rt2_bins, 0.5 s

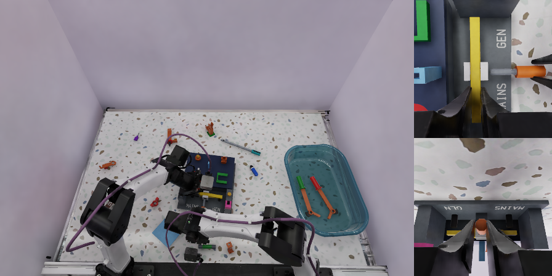R 197 44 50, 32 -5 -95, 13 99 0, 14. L 287 57 53, -9 -69 -72, -99 13 0, 12. Camera -94 14 996, 56 1 -83, 1 -100 -1

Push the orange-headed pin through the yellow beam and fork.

0 127 129 129 128 128 128 255 129 128 128 128 128 128 255
